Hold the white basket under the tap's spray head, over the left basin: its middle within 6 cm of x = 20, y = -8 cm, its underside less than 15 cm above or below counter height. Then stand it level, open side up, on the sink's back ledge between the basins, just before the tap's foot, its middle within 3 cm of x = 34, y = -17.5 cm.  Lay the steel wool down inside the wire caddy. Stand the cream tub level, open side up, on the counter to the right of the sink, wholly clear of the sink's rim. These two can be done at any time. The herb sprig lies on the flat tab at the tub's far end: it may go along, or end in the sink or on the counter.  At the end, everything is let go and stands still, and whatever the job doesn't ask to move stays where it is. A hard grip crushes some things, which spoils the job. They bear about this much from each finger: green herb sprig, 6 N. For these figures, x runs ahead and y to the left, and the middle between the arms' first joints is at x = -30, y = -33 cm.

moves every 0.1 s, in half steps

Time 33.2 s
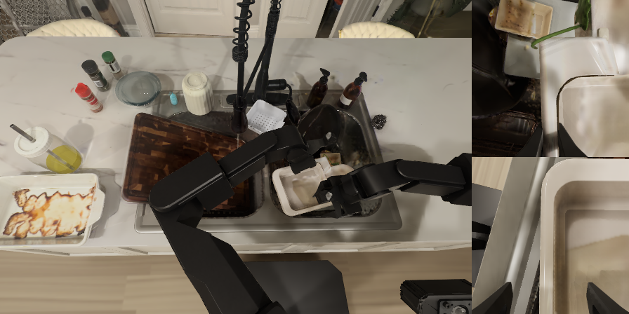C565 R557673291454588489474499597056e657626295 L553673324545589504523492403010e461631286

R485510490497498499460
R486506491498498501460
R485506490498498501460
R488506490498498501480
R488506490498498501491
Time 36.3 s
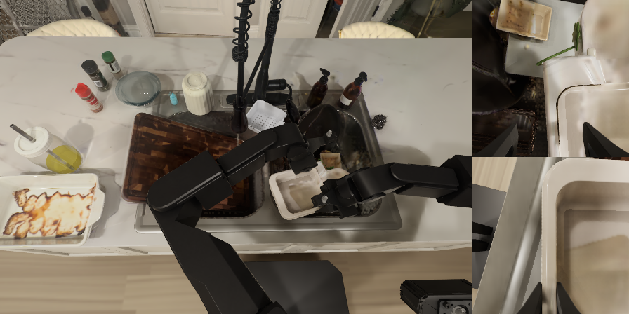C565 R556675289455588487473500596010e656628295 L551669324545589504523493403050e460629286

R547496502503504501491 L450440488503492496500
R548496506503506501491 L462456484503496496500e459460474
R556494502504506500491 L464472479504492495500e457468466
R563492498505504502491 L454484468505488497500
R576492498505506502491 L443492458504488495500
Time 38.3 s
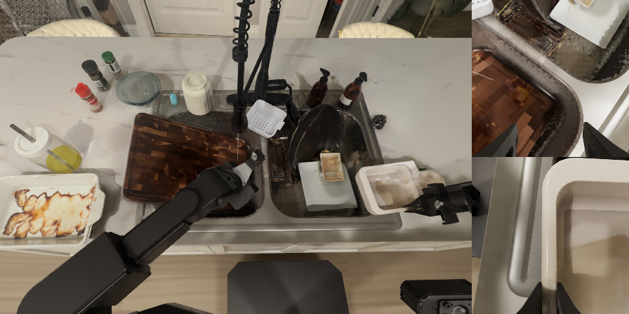C565 R621673288452588504488489599010e702612243 L507656303544582536563500422050e426611236

R581510500497510499491 L506500490
R580510498497510499491 L506500490
R581512500498512496491 L505500493
R582510497498510496491 L502498495
R582508497497510499491
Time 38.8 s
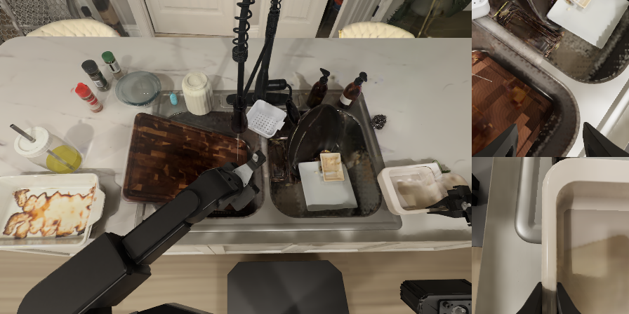C565 R639675288452587506491489599010e704608232 L508656303545582535562500422050e426612236

R582508497497510499491
R585508498499512498491
R582508497499512498491
R579508494498510496491
R565512495497510499491
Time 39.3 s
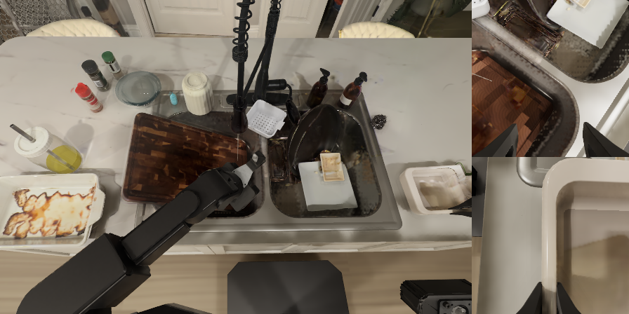C565 R656677288452588508496488599010e705604224 L507656302545582535562500422050e426611236

R552516495497508499491
R537514494496506497491
R525518491
R518524491
R515526490
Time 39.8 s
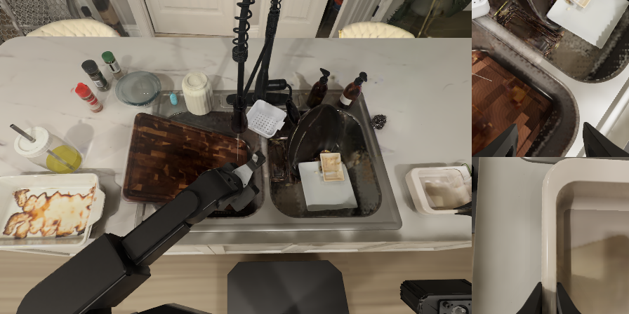C565 R661680288453588509497488599010e705604223 L507656302545582535562500422050e426611235

R512518489
R508520489
R506522490
R507526487
R505526488
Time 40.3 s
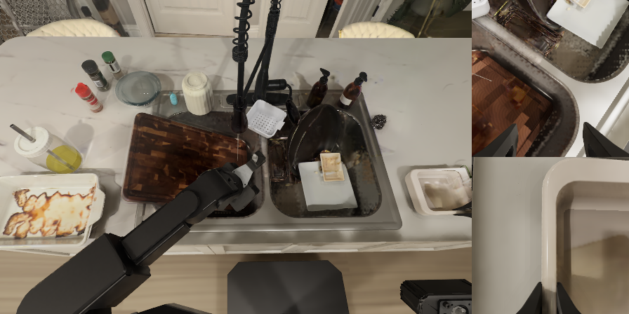C565 R662683288453588510498488599010e705604224 L507656302545582535562500422050e426611235

R503524489
R502518490
R502512490
R501510493
R501512493
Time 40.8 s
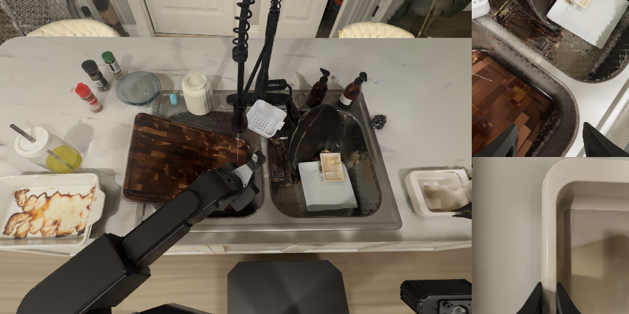C565 R663684287453588509499489599010e705604224 L507656302545582535562500422050e426611235

R499510494
R498506496
hold
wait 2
R498500501500500500540
R500500500500500500540
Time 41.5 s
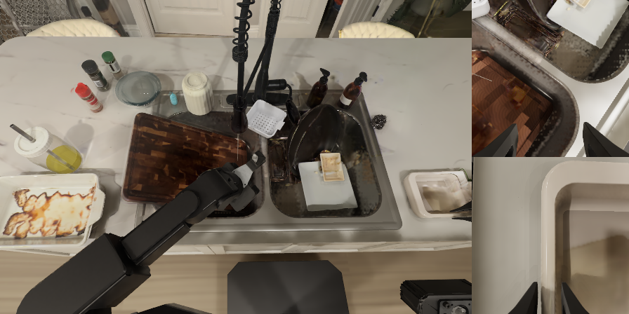C565 R663685287453588509499490599028e705604224 L507656302545582535562500422050e426611235

R500500500500500500538
R500500500500500500518
R500500500500500500506
hold
hold
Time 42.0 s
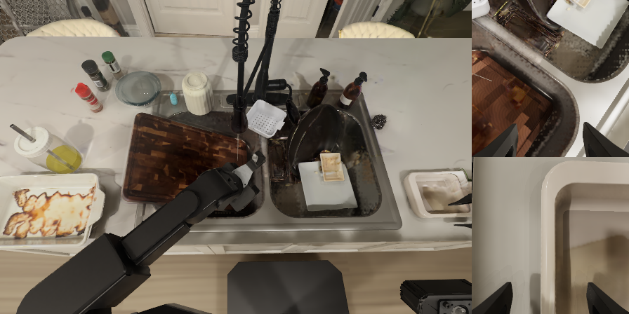C565 R663685287453588509499490599056e705604224 L507656302545582535562500422050e426611235

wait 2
R506478499
R513454500
R523430513
R531412529509506500500
R522432550507512501530
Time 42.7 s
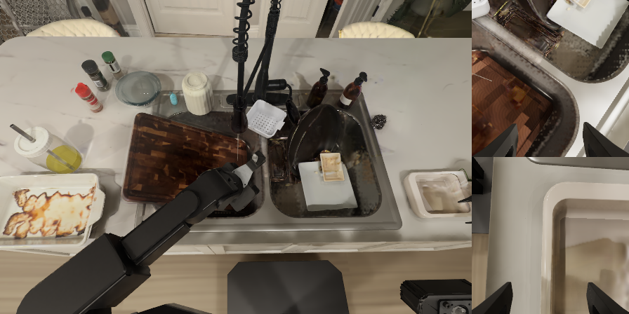C565 R664675288452587506498492600062e705604224 L507656302545582535562500422050e426611235

R510458565505516502530
R491480577502514504517
R478488582501512506500
R484492572502510504500
R487498566500512504500
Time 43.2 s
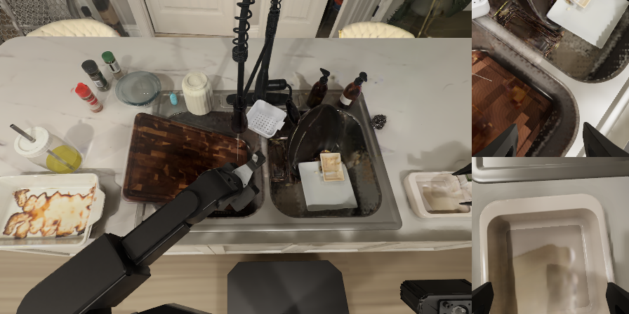C565 R661671304450586511510493599085e704608234 L507656302545582535562500422050e426611235

R485496569500514504500
R484496568500512504500
R483496566500510504500
R485498569500514504500
R486498567500512504500
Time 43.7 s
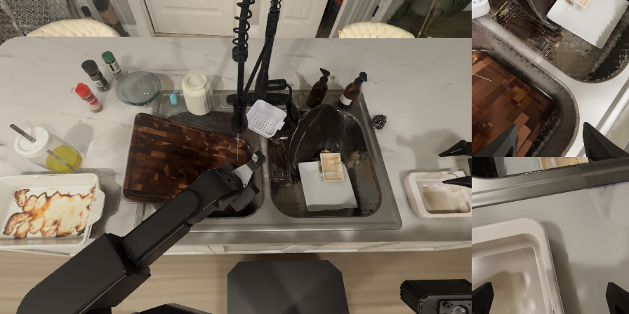C565 R655671321448584516521495598085e700612247 L507656302545582535562500422050e426611235

R483498566500510504500
R484498572500514504500
R484498568500512504500
R486500567500512504500
R486500571500514504500
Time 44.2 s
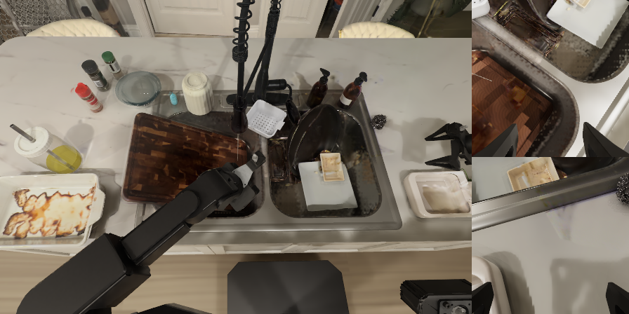C565 R650673337446582520531497595085e694615260 L507656302545582535562500422050e426611235

R486500567500512504500
R483500566500512504500
R486502571500514504500
R486500567502512504500e465518546
R485498565503512505500e464518544
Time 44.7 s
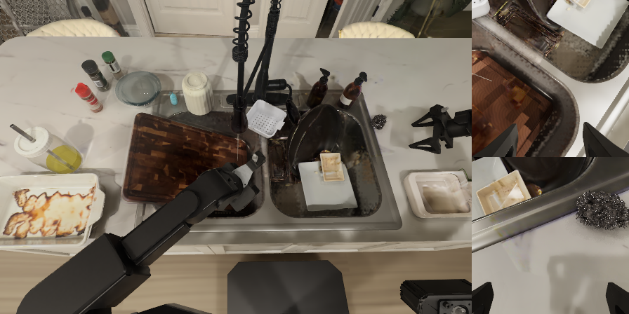C565 R645674353445580525539498592085e686618272 L507656302545582535562500422050e426611235

R487492561502512508500
R496508548499510503500
R496502543502510504500
R499498528501506502500
R499494523501504502500
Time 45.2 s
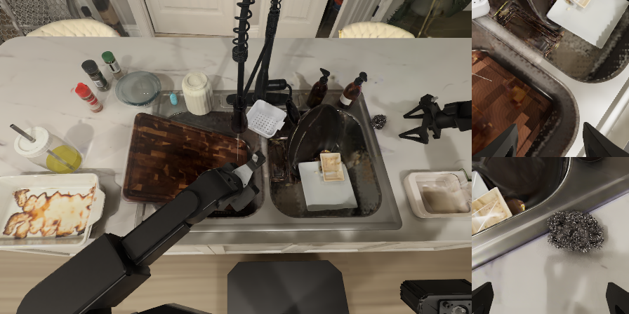C565 R642677362444578528546501589085e679620279 L507656302545582535562500422050e426611235

R500490525503506501500
R497486524
R496484522504502503500
R497484524
R499486523504504503500
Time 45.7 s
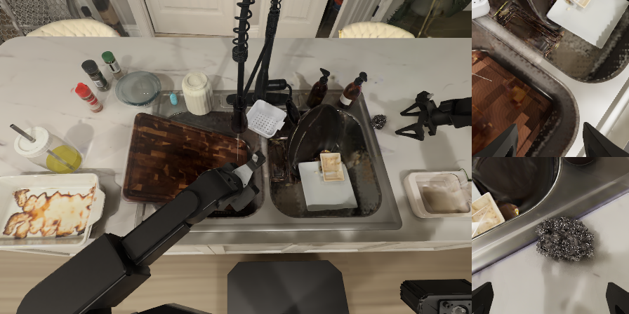C565 R641678366444578529547501588085e676621283 L507656302545582535562500422050e426611235

R499484523504506503500
R501484515
R501482511
R500480509
R500480509
R500482509
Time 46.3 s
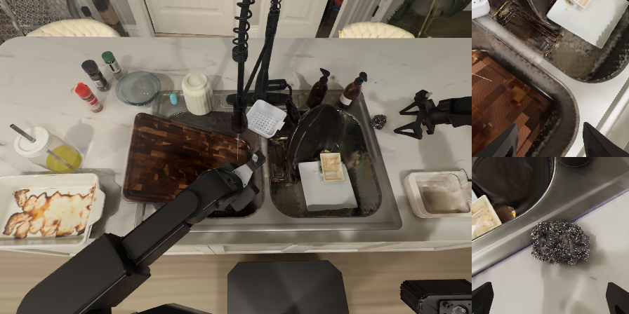C565 R641678367445578530549501587085e675621284 L507656302545582535562500422050e426611235

R500482509
R501484506
R500492504
hold
hold
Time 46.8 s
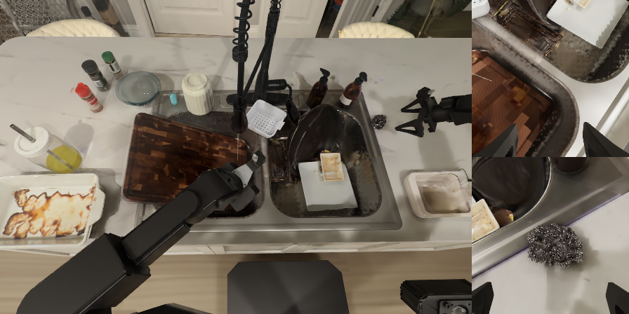C565 R641677368444577531549500587085e674620284 L507656302545582535562500422050e426611235

hold
hold
R488514511
R476530522
R466542525
R471542518
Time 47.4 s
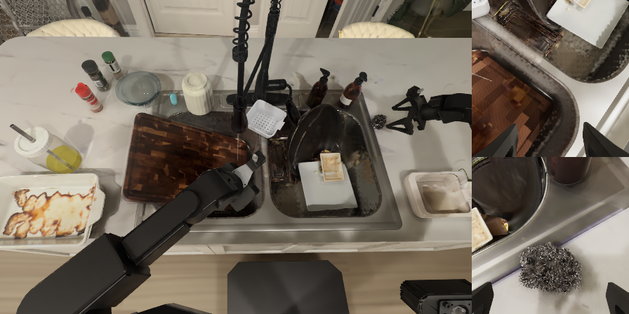C565 R635680373443576532549499587085e669622289 L507656302545582535562500422050e426611235

R487542509
R497538504
R496536502
R495534498
R495534496495498496500
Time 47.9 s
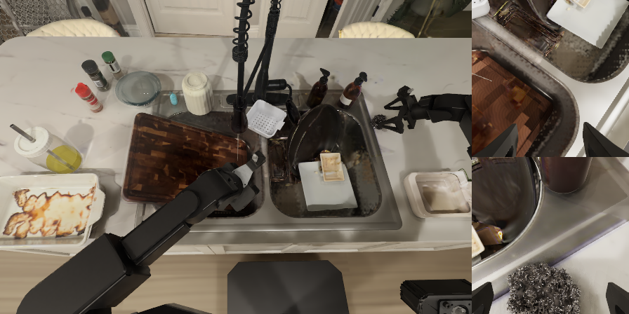C565 R632684376443575533549499587085e663623293 L507656302545582535562500422050e426611235

R497532495
R498530496
R498528496
R500528496
R503524494
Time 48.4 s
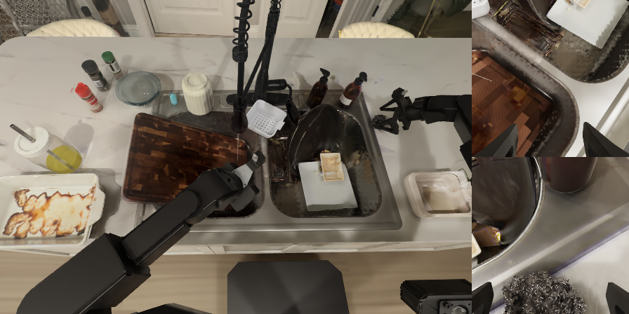C565 R630687377443576533549499587085e659623295 L507656302545582535562500422050e426611235

R505520493
R507518492
R504518491
R503518489
R502516490
R502512492
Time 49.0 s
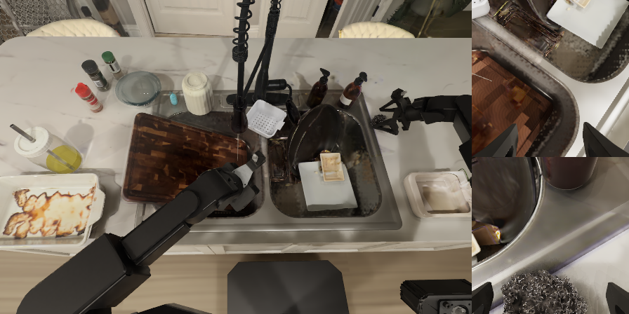C565 R630688377444576532549499587085e659623295 L507656302545582535562500422050e426611235

R503510494
R504510495
R504506495
R504504498
hold
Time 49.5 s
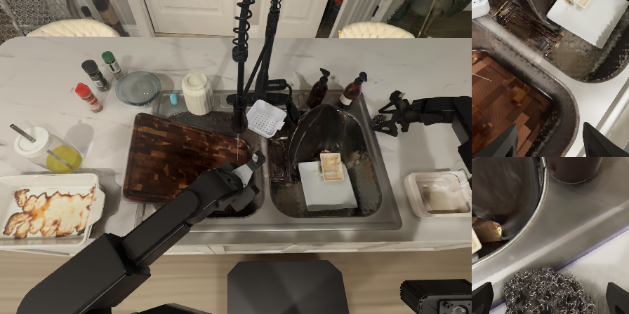C565 R630689376444577531548500588085e659624295 L507656302545582535562500422050e426611235

R504498503
R505498502
R505498502
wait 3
R501498502500500500495
R500498500500500500495
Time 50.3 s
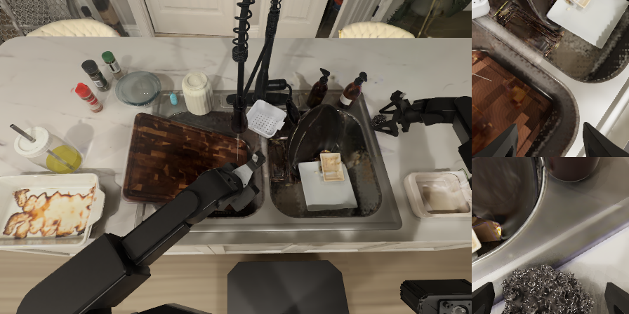C565 R631690376444577531549500587082e659624295 L507656302545582535562500422050e426611235

R500500500500502500492
R496498500501500502492
R496498497501498502492
R504500500500500500492
R503500501500500500492
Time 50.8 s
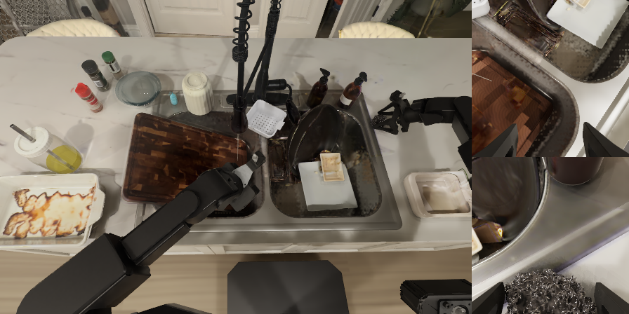C565 R630689376444577531548500588066e659624295 L507656302545582535562500422050e426611235

R504500503500502500492
R500500500500502500492
R497498499500500500492
R496498497501498502492
R504502500500500500492
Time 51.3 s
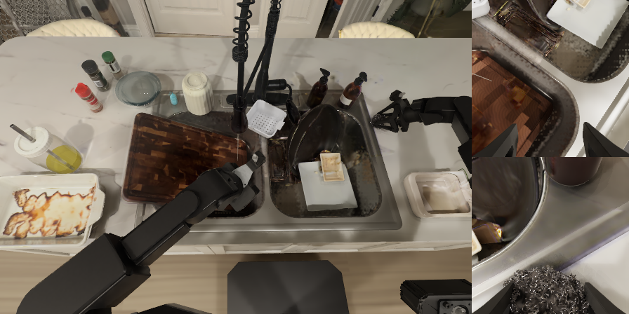C565 R630689376444577531548500588050e659624295 L507656302545582535562500422050e426611235

R504502500500502500492
R503500501500502500492
R499500498501500502492
R502502499500500500495
R501502497500500500506
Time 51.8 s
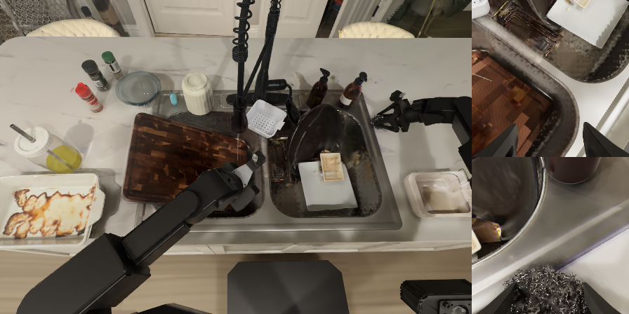C565 R630689376444577532549500587047e660624294 L507656302545582535562500422050e426611235

R498476496
R495450491
R493432490
R486428491
R482452496
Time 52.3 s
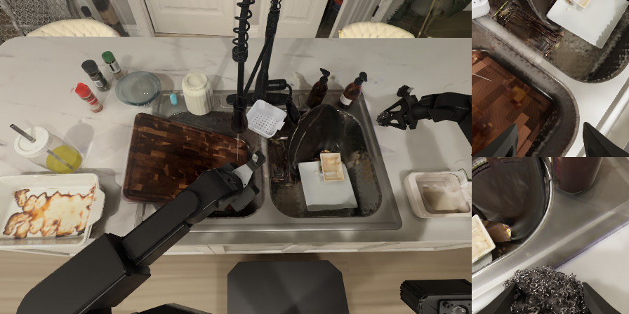C565 R630680373445578531550501587047e667623289 L507656302545582535562500422050e426611235

R486472503503496501500
R492484506
R491482509
R491482509
R491484509
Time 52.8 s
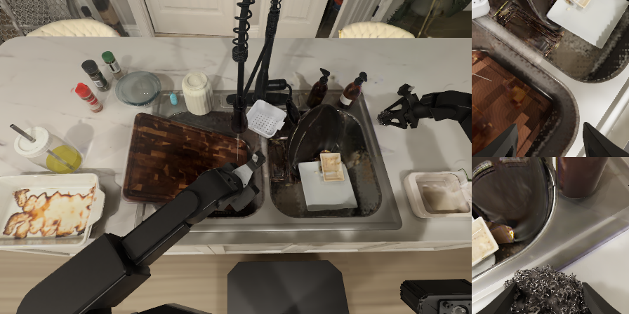C565 R630678373445577531549501587047e668622289 L507656302545582535562500422050e426611235

R494488506
R495498503
R496500500
R496500502
R494500501
R494500501
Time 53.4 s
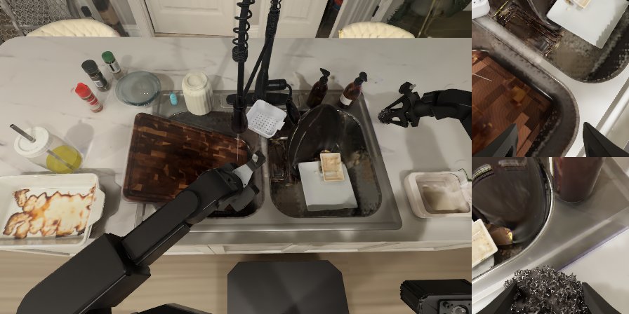C565 R630677374445577531550500587047e668622289 L507656302545582535562500422050e426611235

R493500499
R496500500
hold
hold
hold
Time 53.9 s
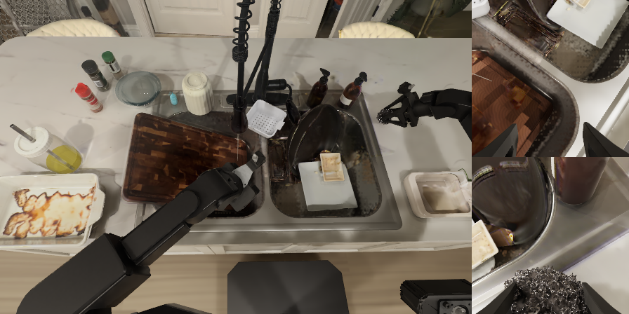C565 R629677374444577531549500587047e668622289 L507656302545582535562500422050e426611235

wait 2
R483498484502494495500
R464496467501490488500
R447496447500484487500
R456502439498484483500
R460510438498486483500
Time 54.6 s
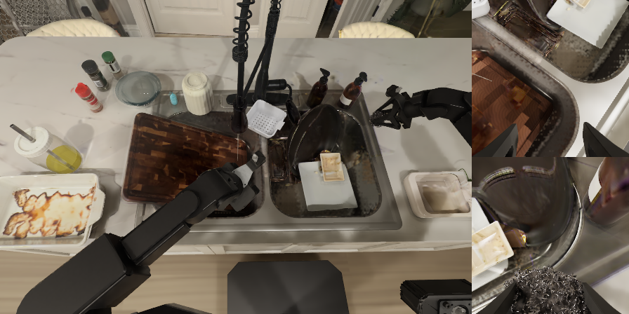C565 R618674368451583528542494591047e671621287 L507656302545582535562500422050e426611235

R455514438498486483500
R453514434498484483500
R455514438496486484500
R458514438498486483500
R456512439498486483500e503514496
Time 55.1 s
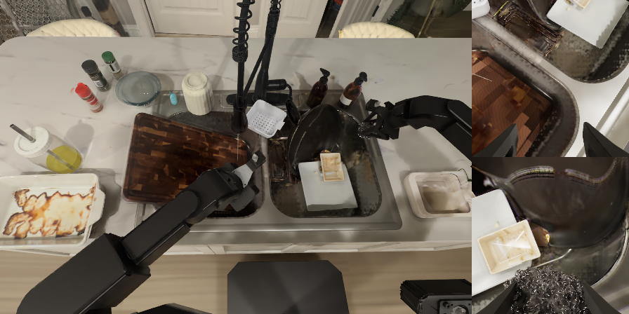C565 R605673355462589523531489595047e672621286 L507656302545582535562500422050e426611235

R455508442499486485500e499516498
R447508447501488486500
R438504447503486485500
R430504445502482487500
R430508449501482486500
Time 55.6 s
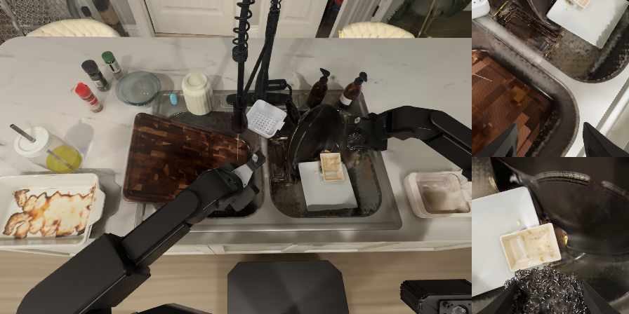C565 R593673344473594522520483596047e668622289 L507656302545582535562500422050e426611235

R433510454502484483500
R431506460503484485500
R428500466506484486500
R430502474507486483500
R430504474503486485500e438468537
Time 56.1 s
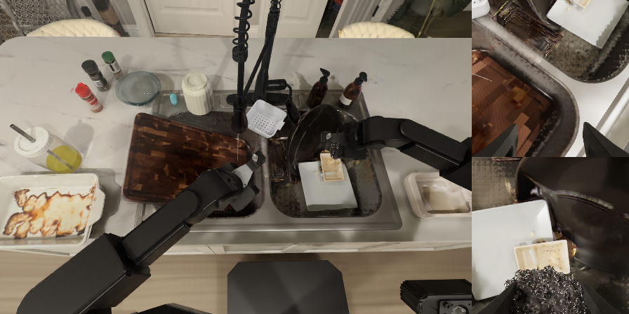C565 R576674337484596523508478597047e657622296 L507656302545582535562500422050e426611235

R426506481504486486500e431462537
R434502490509486484500
R434508490507488487500
R434516492504490486500
R436516503508492485500e414462526
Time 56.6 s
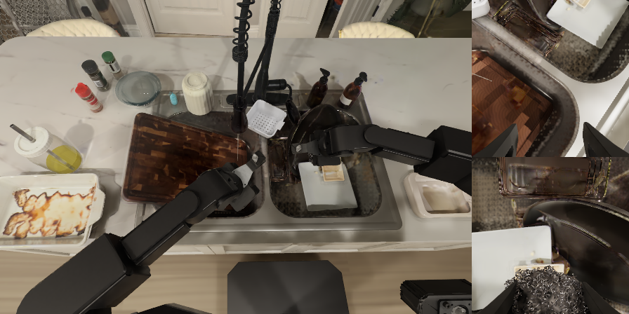C565 R558675334492596528494472596047e639617303 L507656302545582535562500422050e426611235

R437512504509494486500e412452522
R446516509508494485500
R453528509506496490500
R463534511504498491500
R470530507502498492500e446486504
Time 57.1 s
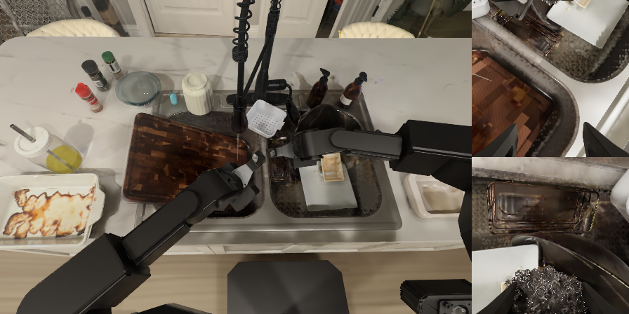C565 R544678336498594534487466593047e621611307 L507656302545582535562500422050e426611235

R482526505e458480502
R490518507503500494500
R490508512
R490516507503502496500
R489518506e470490500
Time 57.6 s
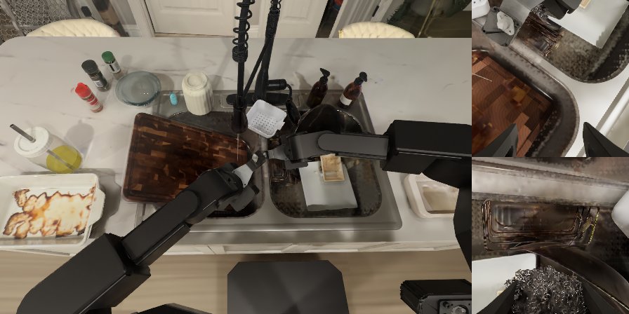C565 R540681337500593535485465592047e614609307 L507656302545582535562500422050e426611235

R490518503500500496500e470488500
R495512507503500494500
R491510509
R496512505
R499510503
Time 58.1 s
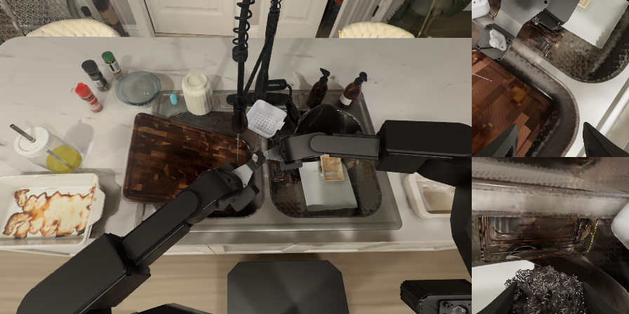C565 R538682337501593537485464592047e609608307 L507656302545582535562500422050e426611235

R503510501
R503510501
R504512500
R503508501
R502504499e495494498
R500504500
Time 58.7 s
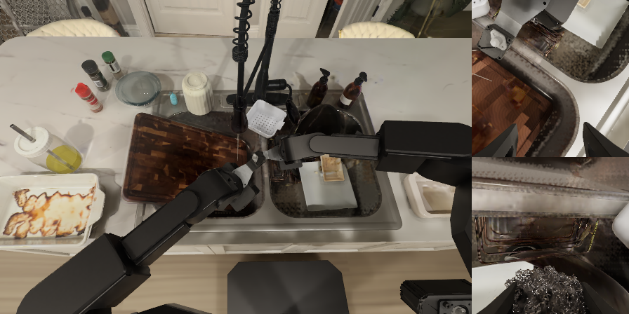C565 R538684338502593537485464592046e609608307 L507656302545582535562500422050e426611235

hold
R498496501
R498496501
R498496501
hold
hold
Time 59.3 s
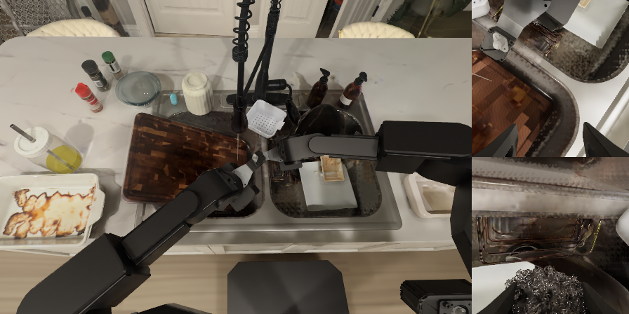C565 R538684338502593537485464592046e608608307 L507656302545582535562500422050e426611235

hold
hold
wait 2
R499522503
R498542505
R498564505
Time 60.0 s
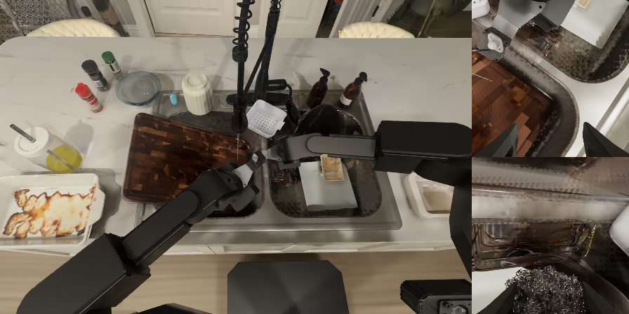C565 R537686340501592538485462591046e607608307 L507656302545582535562500422050e426611235

R501582502
R503562496
R504546500
R503542505
R505536502e499538498
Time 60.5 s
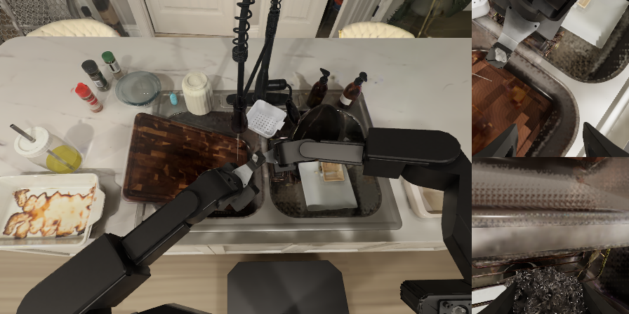C565 R536696342501592539485462591046e603615306 L507656302545582535562500422050e426611235

R506544494e501544497
R500540496
R502532504
R500522500
R499524494
